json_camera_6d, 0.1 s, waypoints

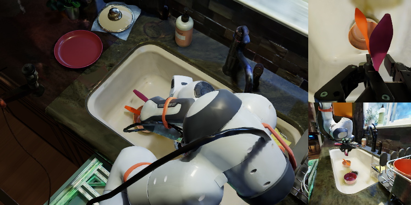R 26 33 1257, -32 17 93, -71 61 -35, 28. Camera 1098, 0 -50 -87
{"arm": {"position": [0.026, 0.033, 1.257], "rotation": [0.628, 0.774, 0.081, -0.708, 0.611, -0.355], "gripper": 0.028}}

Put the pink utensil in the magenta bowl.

{"arm": {"position": [0.119, 0.134, 1.269], "rotation": [0.609, 0.789, 0.085, -0.728, 0.598, -0.336], "gripper": 0.000}}
